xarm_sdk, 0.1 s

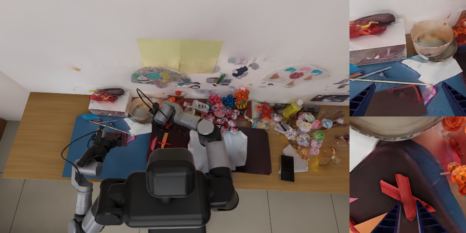R 428 29 30, 9 11 -99, 77 -64 0, 25. L 349 325 180, 80 -20 -56, -25 -97 -1, 103. Camera 7 -46 1308, 35 1 -94, -3 -100 -2
right.set_servo_cartesian([427.9, 29.0, 29.9, -179.8, -8.4, 50.4])
right.set_gripper_position(206)
left.set_servo_cartesian([349.4, 325.0, 180.1, -178.7, -56.0, -15.5])
left.set_gripper_position(850)

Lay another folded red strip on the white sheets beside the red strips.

right.set_servo_cartesian([427.1, 29.1, 26.2, -179.8, -8.4, 50.5])
right.set_gripper_position(201)
